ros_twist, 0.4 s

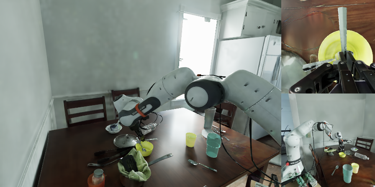R 687 -143 97, -24 -42 -87, -87 50 0, 10. Camera 190 546 622, 59 -77 -24, -79 -61 3

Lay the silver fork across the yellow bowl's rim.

twist: {linear: {x: 0.010, y: 0.008, z: -0.023}, angular: {x: 0.00, y: 0.01, z: 0.03}}
gripper: {position: 0.000}
